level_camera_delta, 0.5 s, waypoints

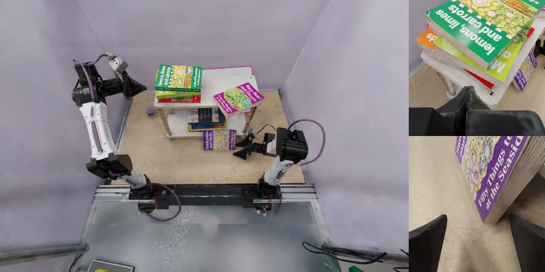R 186 918 427, -95 13 27, 30 36 88, 78. L -264 516 533, 78 23 58, 60 -1 -80, 0. Camera 952, -1 87 49, 100 1 0

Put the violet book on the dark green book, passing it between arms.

R480490515502504499483 L500500500
